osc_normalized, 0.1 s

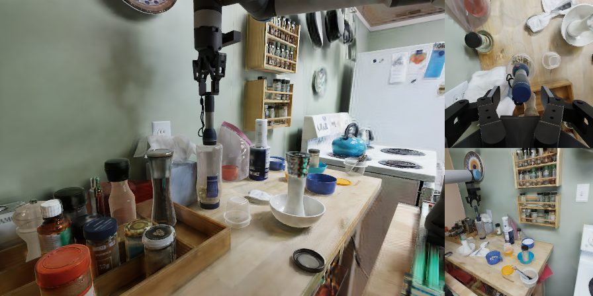R 569 290 350, 0 -1 -100, -98 18 0, 55. Camera 95 736 311, 67 -72 -19, -73 -69 1

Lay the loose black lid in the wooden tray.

[-0.108, -0.004, 0.085, 0.001, 0.000, -0.019, -0.32]
